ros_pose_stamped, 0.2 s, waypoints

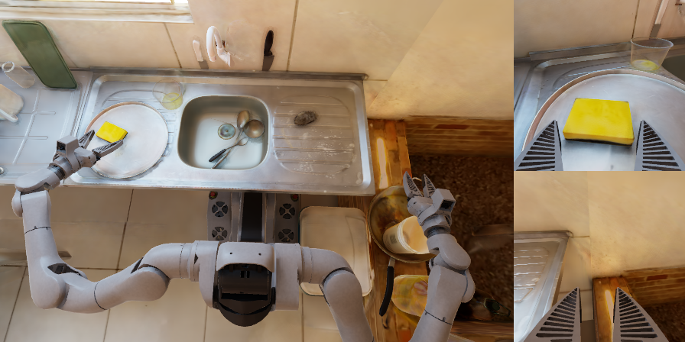R 317 -578 462, 87 -11 -47, -13 -99 0, 53. L 468 598 382, 81 -26 -53, -30 -95 0, 119. Camera -16 -23 1402, 34 1 -94, 4 -100 0
right_pose: {position: {x: 0.3170, y: -0.5784, z: 0.4618}, orientation: {x: 0.856, y: -0.058, z: 0.513, w: 0.032}}
right_gripper: {position: 0.0530}
left_pose: {position: {x: 0.4677, y: 0.5976, z: 0.3815}, orientation: {x: 0.865, y: -0.133, z: 0.477, w: 0.074}}
left_gripper: {position: 0.1190}

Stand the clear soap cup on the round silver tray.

right_pose: {position: {x: 0.3171, y: -0.5782, z: 0.4617}, orientation: {x: 0.856, y: -0.058, z: 0.513, w: 0.032}}
right_gripper: {position: 0.0549}
left_pose: {position: {x: 0.4676, y: 0.5976, z: 0.3813}, orientation: {x: 0.866, y: -0.133, z: 0.477, w: 0.074}}
left_gripper: {position: 0.1200}
